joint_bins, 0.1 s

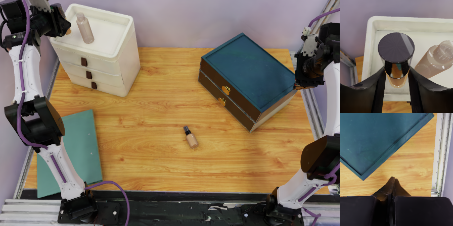R joints -11 97 108 -73 -4 -6, 363 -370 267, 48 -3 -88, -7 -100 0, 0. L joints 20 120 124 -24 37 9, 582 416 326, 91 -30 -28, -30 -95 5, 31. Camera -155 30 960, 51 1 -86, 2 -100 0

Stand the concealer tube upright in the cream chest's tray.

128 128 128 128 128 128 0 128 128 125 131 128 128 74
